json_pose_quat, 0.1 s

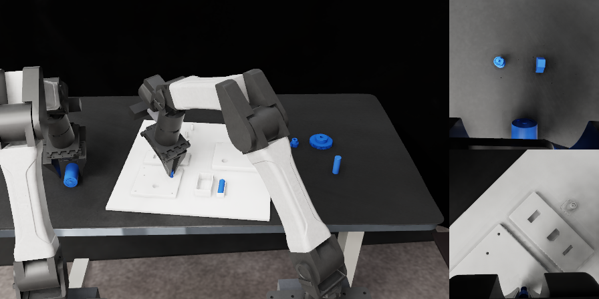R 385 45 33, 29 22 -93, 61 -79 0, 9. L 403 298 24, 37 4 -93, 12 -99 0, 50. Camera -542 -43 776, 81 -4 -59, -5 -100 0
{"right": {"position": [0.385, 0.045, 0.033], "rotation": [0.061, -0.931, -0.315, -0.174], "gripper": 0.009}, "left": {"position": [0.403, 0.298, 0.024], "rotation": [0.011, -0.981, -0.057, -0.187], "gripper": 0.050}}

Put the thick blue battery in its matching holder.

{"right": {"position": [0.385, 0.046, 0.031], "rotation": [0.062, -0.931, -0.316, -0.172], "gripper": 0.021}, "left": {"position": [0.403, 0.300, 0.025], "rotation": [0.011, -0.980, -0.056, -0.188], "gripper": 0.007}}
